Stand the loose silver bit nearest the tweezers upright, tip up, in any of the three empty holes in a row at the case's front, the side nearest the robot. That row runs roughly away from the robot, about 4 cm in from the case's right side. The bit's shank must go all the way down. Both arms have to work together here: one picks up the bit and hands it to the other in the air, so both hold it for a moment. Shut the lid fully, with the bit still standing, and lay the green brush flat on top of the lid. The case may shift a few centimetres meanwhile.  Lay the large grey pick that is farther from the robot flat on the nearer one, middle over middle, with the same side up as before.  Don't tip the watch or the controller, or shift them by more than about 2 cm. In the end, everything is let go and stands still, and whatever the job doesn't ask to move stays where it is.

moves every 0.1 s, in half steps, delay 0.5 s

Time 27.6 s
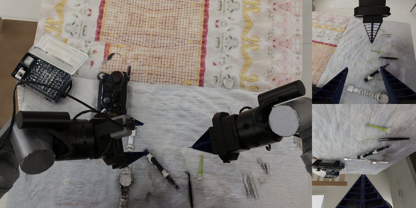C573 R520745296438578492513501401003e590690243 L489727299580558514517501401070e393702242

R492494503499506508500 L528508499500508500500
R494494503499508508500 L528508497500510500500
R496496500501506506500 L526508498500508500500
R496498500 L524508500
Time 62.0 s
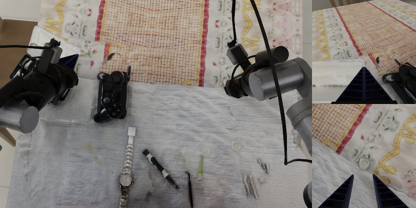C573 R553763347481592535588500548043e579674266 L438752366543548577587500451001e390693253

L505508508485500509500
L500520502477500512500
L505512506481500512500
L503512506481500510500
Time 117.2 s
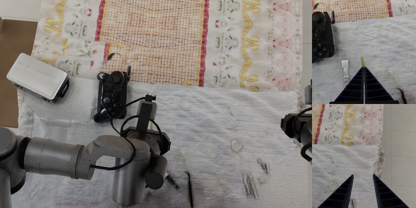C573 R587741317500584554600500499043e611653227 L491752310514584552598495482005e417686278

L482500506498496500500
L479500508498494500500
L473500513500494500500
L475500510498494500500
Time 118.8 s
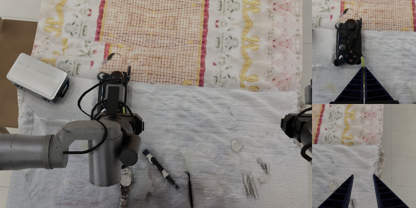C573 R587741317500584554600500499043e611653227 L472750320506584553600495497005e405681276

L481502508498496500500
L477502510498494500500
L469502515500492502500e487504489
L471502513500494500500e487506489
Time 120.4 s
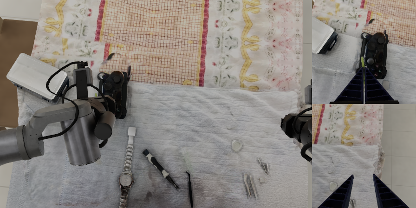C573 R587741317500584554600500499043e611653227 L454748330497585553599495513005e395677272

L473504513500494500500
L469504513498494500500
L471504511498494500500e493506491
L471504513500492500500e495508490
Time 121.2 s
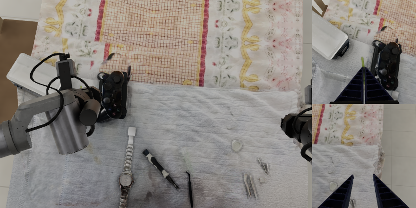C573 R587741317500584554600500499043e611653227 L443749335493585553598495521005e392675270

L469502513500492500500
L471504513500494500500
L471506513498494500500
L471506511498492500500
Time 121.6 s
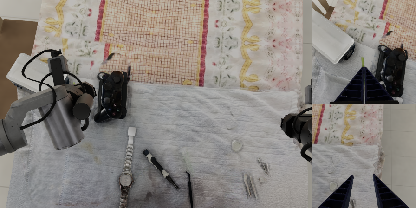C573 R587741317500584554600500499043e611653227 L438749338491584553597495525005e390675268

L477504510500494500500
L477504510500494500500
L473504511
L471504511498494500500
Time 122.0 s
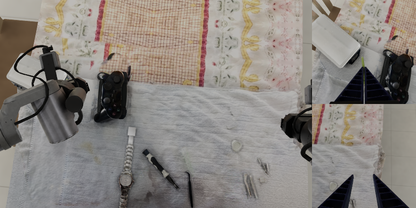C573 R587741317500584554600500499043e611653227 L433749340489585552596495528004e389675268

L471504511498492500500
L471504513500494500500
L471502515500494500500
L477504508498494500500e500510496
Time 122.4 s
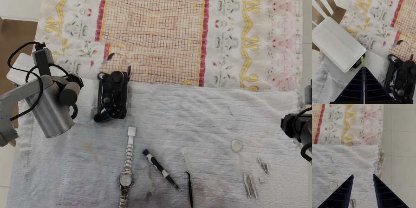C573 R587741317500584554600500499043e611653227 L429750343487584552595495532004e389674268

L479504510500494500500e502510496
L477506510500494500500
L471506511500494500500
L471506511498494500500
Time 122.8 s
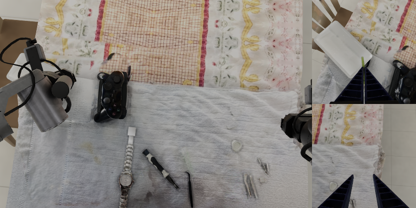C573 R587741317500584554600500499043e611653227 L423750346485585551593495536004e388673267

L473506511498494500500
L477504512
L485504508500496500500
L484506506
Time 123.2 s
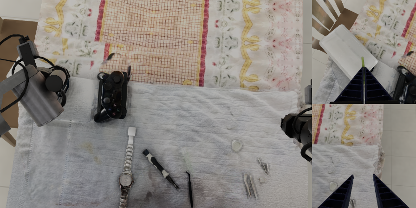C573 R587741317500584554600500499043e611653227 L419750348483584551592495539004e388674267

L487506507
L487506507500498500500
L488508505
L488508505
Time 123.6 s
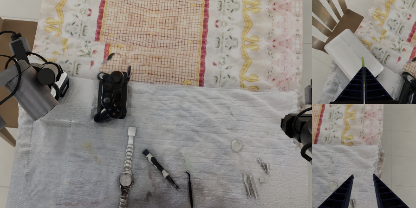C573 R587741317500584554600500499043e611653227 L414751350481585550591495542004e388674267

L490508503498498498500
L492506501
L494504503
L494504505
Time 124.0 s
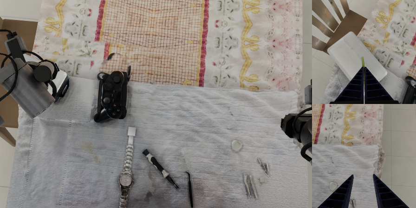C573 R587741317500584554600500499043e611653227 L411752352480584550590495543004e388674267

L492506505500498500500
L492506503
L492506503
L492506503
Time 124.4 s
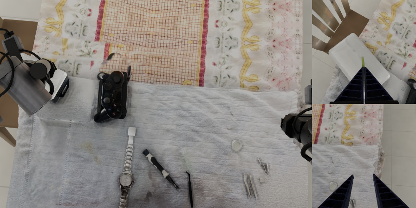C573 R587741317500584554600500499043e611653227 L409753353480585549590495544004e388674267

L492506503
L492508503500498500500
L492508503
L492506501
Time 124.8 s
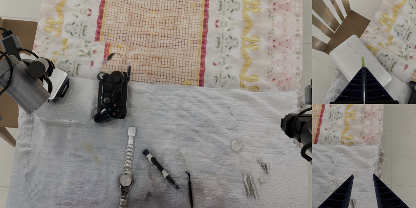C573 R587741317500584554600500499043e611653227 L408753354480585549589495545004e388674267

L494506499
L496506498
L498504498
L500504498
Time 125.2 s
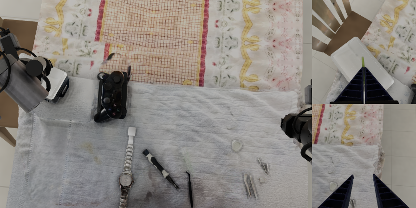C573 R587741317500584554600500499043e611653227 L406754355480584550589495545004e389675267

L502504498
L502504498
hold
hold
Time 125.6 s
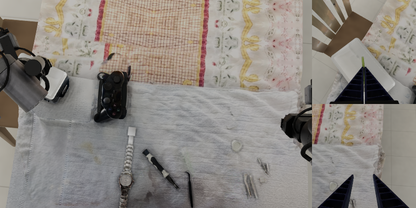C573 R587741317500584554600500499043e611653227 L405754355479584550589495545004e389675267

hold
L500506498
L500508498
L498510498
L498510500
L498508500
L500508500
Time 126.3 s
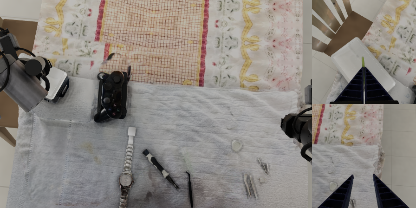C573 R587741317500584554600500499043e611653227 L405755355479584549589495546004e389675267

L498508500
L500510498
L498510498
L500508500
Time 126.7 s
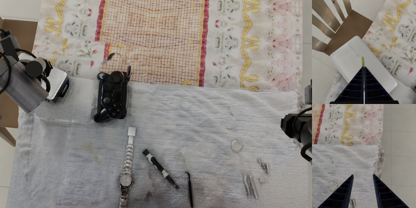C573 R587741317500584554600500499043e611653227 L405757355479585549589495545004e389676267

L498506500
L500504500
L498506500
L498508500
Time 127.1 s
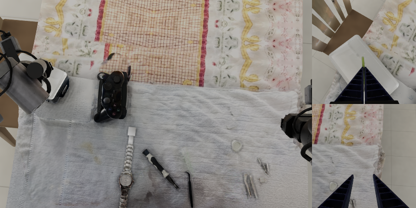C573 R587741317500584554600500499043e611653227 L405758354479585549589495545004e390677267

L498504500
hold
hold
hold
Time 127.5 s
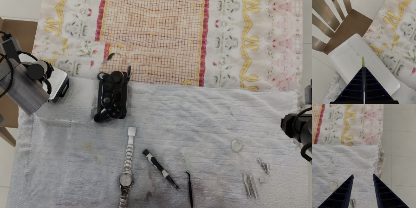C573 R587741317500584554600500499043e611653227 L405759354479585549589495546004e390677267

L498502500500498500520
L500502500500498500520
L500502498498500500513
L498502498
hold
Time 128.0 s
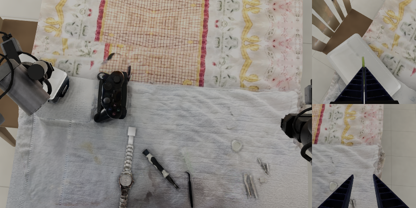C573 R587741317500584554600500499043e611653227 L405760355480585549589495546004e390677267

hold
hold
L500490498
L502478496
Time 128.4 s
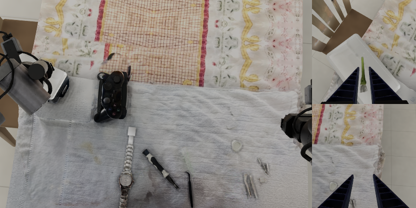C573 R587741317500584554600500499043e611653227 L405760355480585549589495546022e390678267

L504468502
L506464501504502498507
L504464496504504500507
L503468490
L505472493
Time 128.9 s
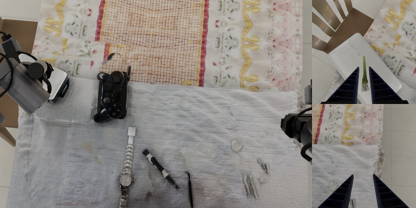C573 R587741317500584554600500499043e611653227 L405760354479585548589496546023e390677267

L503474492502506498500
L502476484502508498500
L502476482502506500500
L504476483502506498500
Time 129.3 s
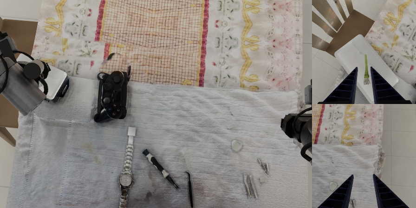C573 R587741317500584554600500499043e611653227 L404754352479585548589496546029e387674266

L502476484502508498500
L500476484502508500500
L504478482502506500500
L504476482502506500500
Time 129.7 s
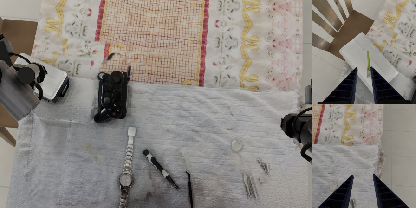C573 R587741317500584554600500499043e611653227 L404750348480585549590496543029e383670263

L502476482502508500500
L502476482502508498500
L502478482502506498500e484486477
L502478484502506500500e486488481
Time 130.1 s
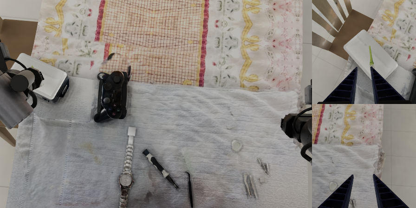C573 R587741317500584554600500499043e611653227 L403747344482585550592496540029e379667259

L502478484502508500500
L502476482502508500500
L502476482502508500500
L504476482502506498500
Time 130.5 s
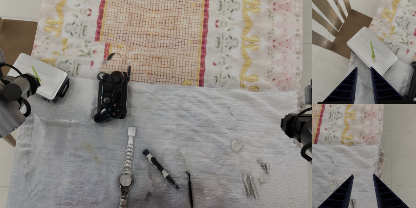C573 R587741317500584554600500499043e611653227 L403743339485585550593496536029e376662256

L504476482502506500500
L504478482502508500500
L505486491502506498500
L504492502
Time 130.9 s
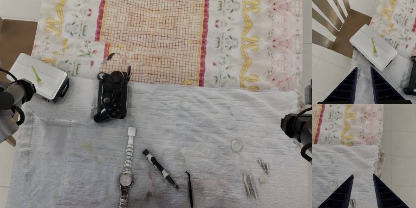C573 R587741317500584554600500499043e611653227 L402740334486585551595496532029e373658252

L505494506
L505492506
L505492506
L505492506
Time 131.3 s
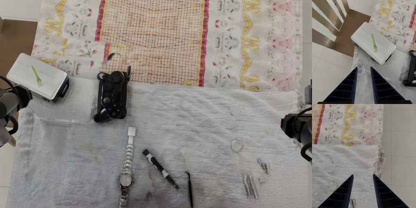C573 R587741317500584554600500499043e611653227 L402737330488585551596496529029e371653248

L504496504
L502496504
hold
hold
hold
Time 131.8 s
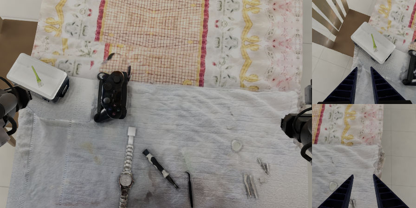C573 R587741317500584554600500499043e611653227 L402736330489585551596495529029e371652248

hold
hold
hold
hold
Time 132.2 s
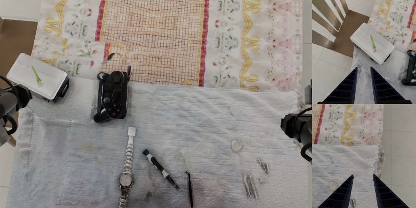C573 R587741317500584554600500499043e611653227 L402736330489585552596495528029e371652248

hold
hold
hold
hold
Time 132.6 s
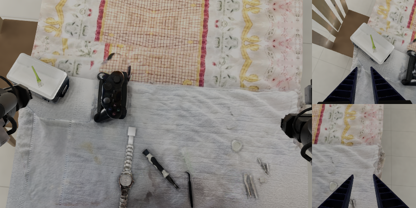C573 R587741317500584554600500499043e611653227 L402736330489585552596495528029e371652248

hold
hold
hold
hold
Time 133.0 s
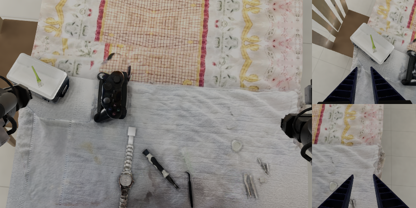C573 R587741317500584554600500499043e611653227 L402736330489585552596495528029e371652248

done
